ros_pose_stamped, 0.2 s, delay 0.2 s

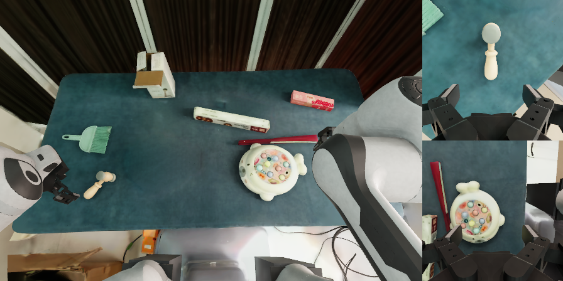R 329 -250 299, 0 0 -100, -100 1 0, 85. L 289 508 137, 3 -8 -100, -71 -71 4, 85. Camera 138 37 879, 41 1 -91, 2 -100 0
right_pose: {position: {x: 0.3289, y: -0.2503, z: 0.2988}, orientation: {x: 0.705, y: -0.709, z: 0.000, w: 0.000}}
right_gripper: {position: 0.0849}
left_pose: {position: {x: 0.2888, y: 0.5077, z: 0.1374}, orientation: {x: 0.923, y: -0.382, z: 0.029, w: 0.034}}
left_gripper: {position: 0.0848}

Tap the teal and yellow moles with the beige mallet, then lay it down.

finished: true
